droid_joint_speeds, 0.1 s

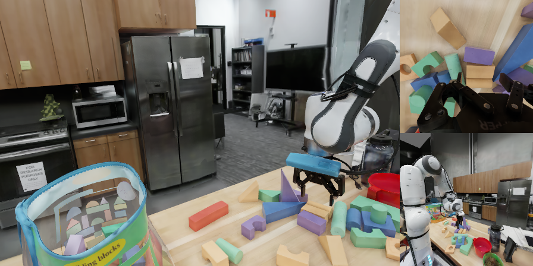R joints -15 0 10 -157 -2 157 76, 391 -32 82, -2 0 -100, 98 18 -2, 84. Camera 32 635 531, 80 -53 -28, -57 -82 -7

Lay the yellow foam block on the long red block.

[0.00, 0.35, -0.03, -0.03, -0.25, 0.55, 0.23, 0.06]
